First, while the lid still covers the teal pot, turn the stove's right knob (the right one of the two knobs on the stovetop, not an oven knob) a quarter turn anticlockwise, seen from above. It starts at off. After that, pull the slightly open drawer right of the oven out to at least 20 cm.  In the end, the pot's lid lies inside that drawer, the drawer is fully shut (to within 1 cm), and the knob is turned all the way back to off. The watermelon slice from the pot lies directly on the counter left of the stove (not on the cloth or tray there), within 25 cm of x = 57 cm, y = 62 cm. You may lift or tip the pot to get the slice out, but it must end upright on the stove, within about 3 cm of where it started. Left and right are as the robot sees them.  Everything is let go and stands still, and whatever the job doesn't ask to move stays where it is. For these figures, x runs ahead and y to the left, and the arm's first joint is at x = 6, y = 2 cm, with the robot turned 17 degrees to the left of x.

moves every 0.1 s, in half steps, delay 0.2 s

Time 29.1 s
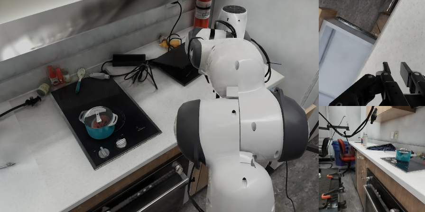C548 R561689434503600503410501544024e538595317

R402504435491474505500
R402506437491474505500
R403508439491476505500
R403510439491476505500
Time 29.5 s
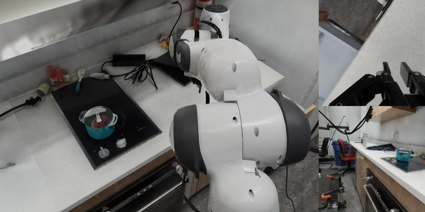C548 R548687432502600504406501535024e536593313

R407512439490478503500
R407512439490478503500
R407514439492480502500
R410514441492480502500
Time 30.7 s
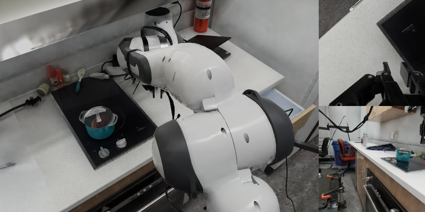C548 R502685424500600504400499505024e528591308

R416514462491484496500
R416516462491484496500
R417520464488484495500
R418520463488486495500
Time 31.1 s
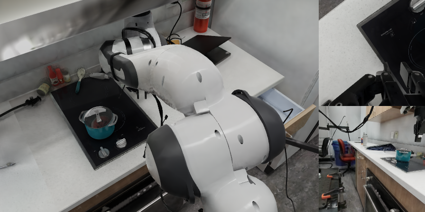C548 R487683422498600505400498496024e525592307

R418518463488486495500
R418518461488486493500
R418516461488486493500
R420516463488484493500
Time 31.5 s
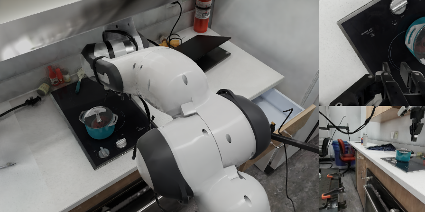C548 R473683421497600506401498488024e521593309

R427516465488486493500
R438518466488488493500
R451518468487490491500
R471518471487492491500
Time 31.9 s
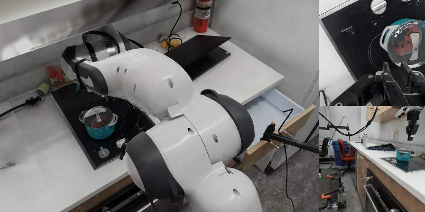C548 R459683419497600506402498481024e517596310

R479518471487494491500
R485518471488494493500
R487518468488494493500
R489516468488494493500
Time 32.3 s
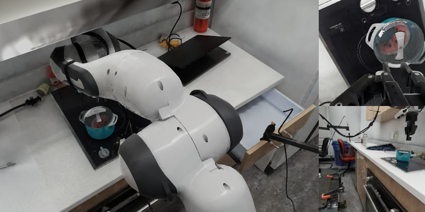C548 R452683418497600506403498477024e514598312

R489516468488494493500
R490516467488494493500
R490518467487494491500
R492518467487494491500
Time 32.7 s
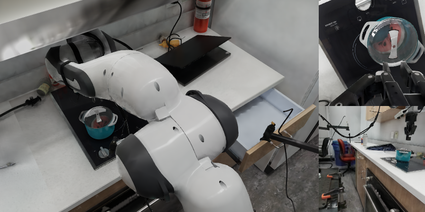C548 R448683418497600506403498475024e512599313

R499520467488496493500
R504520470490496493500
R510518470490498493500
R510518470490498493500
